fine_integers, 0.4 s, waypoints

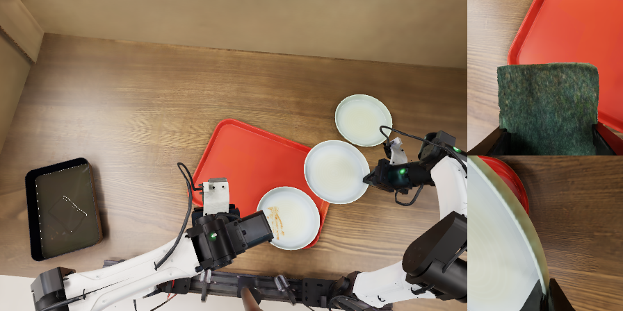R 307 -311 94, 8 41 -91, -15 -89 -42, 3. L 174 97 184, 49 15 -86, 20 -98 -6, 45. Camera 74 51 924, 31 2 -95, 9 -100 1
30665,-31060,9400,-26983,2295,-576,343,17360,9727,18384,-29161,-2668,-7869,4457

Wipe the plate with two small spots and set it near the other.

29101,-41098,8368,-26785,2794,-624,0,17360,9726,18383,-29157,-2684,-7850,3440
